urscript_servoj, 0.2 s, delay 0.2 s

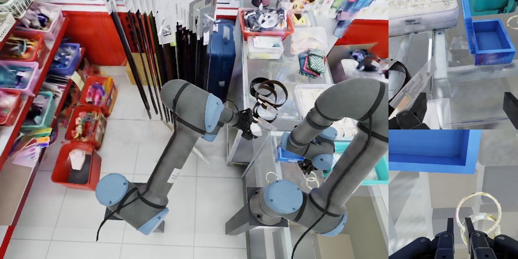R joints -112 -124 -142 -17 81 -23, 214 -580 53, -26 -6 -96, 3 -100 6, 15. L joints -121 -150 -101 15 44 51, 423 -321 111, -3 -81 -58, -99 9 -6, 87. Camera -192 6 1241, 47 1 -88, 4 -100 0
servoj([-1.9575, -2.1646, -2.4818, -0.2914, 1.4181, -0.4013]) # right
rq_move(213) # right
servoj([-2.1054, -2.6154, -1.7576, 0.2552, 0.7673, 0.8827]) # left
rq_move(1) # left

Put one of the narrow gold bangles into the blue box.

servoj([-1.9671, -2.2577, -2.4786, -0.2015, 1.4154, -0.4109]) # right
rq_move(211) # right
rq_move(0) # left
